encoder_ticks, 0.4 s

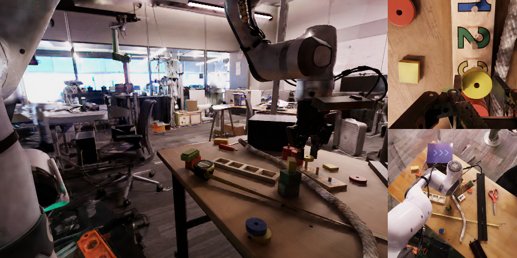R joints -9 34 -1 -97 0 132 -70, 671 -105 55, 1 0 -100, -87 50 -1, 35. Camera 69 -308 265, 62 75 -22, 77 -64 -3
1951,2431,2042,939,2048,3551,1256,35

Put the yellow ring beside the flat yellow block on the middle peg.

1950,2435,2042,939,2048,3551,1254,25
